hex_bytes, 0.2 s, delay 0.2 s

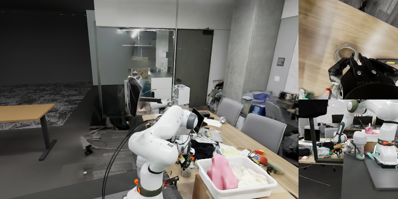R 299 995 1237, -1 100 -1, -54 0 84, 22. Camera 1029, 0 28 96, 100 0 0

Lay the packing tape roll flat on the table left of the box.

7FF8068068017F7805FEE
